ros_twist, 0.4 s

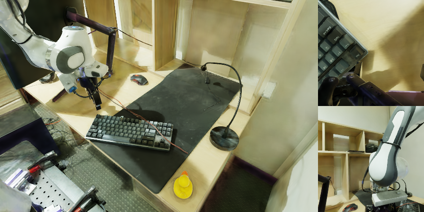R 464 153 64, -1 0 -100, 35 94 -1, 88. Camera 96 -467 630, 62 43 -66, 58 -82 1

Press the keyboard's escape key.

twist: {linear: {x: -0.002, y: -0.001, z: -0.001}, angular: {x: 0.00, y: 0.00, z: 0.00}}
gripper: {position: 0.088}
